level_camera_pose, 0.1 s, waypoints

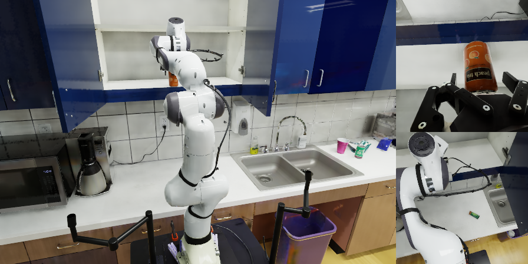R -142 170 1366, -13 77 62, -98 1 -22, 87. Camera 886, 0 36 93, 100 0 0
R464542592487577562402501478087

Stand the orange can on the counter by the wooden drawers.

R464542592486577563403500477087
